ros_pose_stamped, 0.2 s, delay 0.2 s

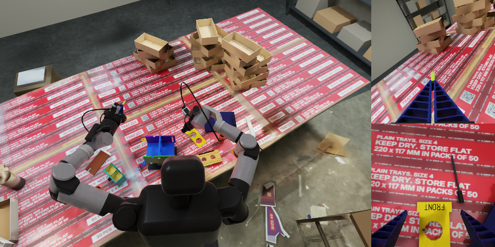R 545 -81 56, 42 26 -87, 54 -84 1, 96. L 600 308 244, 95 -26 -16, -31 -88 -36, 6. Camera -200 -37 1220, 55 -1 -83, -6 -100 -3
right_pose: {position: {x: 0.5451, y: -0.0812, z: 0.0556}, orientation: {x: -0.926, y: -0.275, z: -0.248, w: 0.069}}
right_gripper: {position: 0.0957}
left_pose: {position: {x: 0.6002, y: 0.3077, z: 0.2437}, orientation: {x: -0.724, y: 0.242, z: -0.646, w: 0.033}}
left_gripper: {position: 0.0061}

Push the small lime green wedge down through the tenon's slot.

left_pose: {position: {x: 0.6224, y: 0.2653, z: 0.2577}, orientation: {x: -0.776, y: 0.251, z: -0.578, w: 0.040}}
left_gripper: {position: 0.0000}
